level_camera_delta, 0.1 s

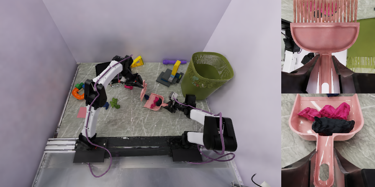R 203 807 384, -78 43 45, 49 -4 87, 26. L 25 687 478, 59 78 -21, 36 -2 93, 22. Camera 858, 2 86 52, 100 -2 0

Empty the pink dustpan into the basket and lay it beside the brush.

R500500500500500500474 L494496504497501495478
